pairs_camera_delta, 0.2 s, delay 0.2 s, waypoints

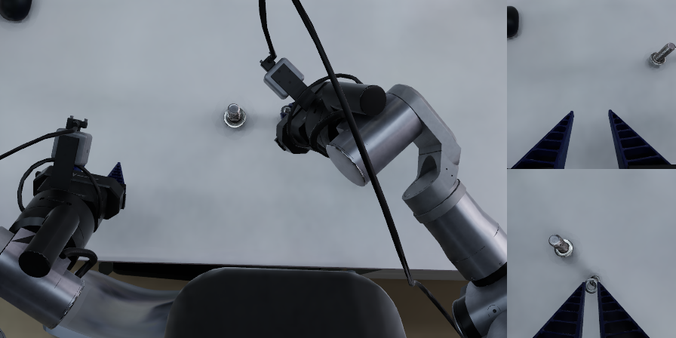R 54 -91 1093, -40 -21 89, 67 -73 14, 18. L -226 -8 1037, 14 -50 85, 98 20 -4, 48. Camera 1137, 0 -18 -98

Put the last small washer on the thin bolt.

R: position x=+4 y=-3 z=+7 rotation rx=+0.0 ry=+0.1 rz=+0.1 grip=-6 | L: position x=+0 y=-1 z=+0 rotation rx=+0.0 ry=+0.0 rz=+0.0 grip=+1
